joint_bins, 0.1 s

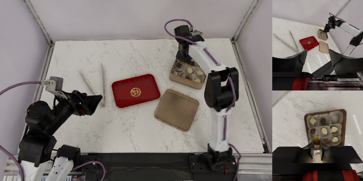R joints 14 124 110 -49 24 39, 498 -219 113, 51 -27 -82, -49 -87 -2, 18. L joints -12 23 45 -30 18 -28, 183 194 312, 85 -51 -13, -38 -78 50, 87. Camera -169 7 955, 50 3 -86, 0 -100 -3

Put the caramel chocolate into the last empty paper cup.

124 129 128 129 127 128 10 128 128 128 128 128 128 255
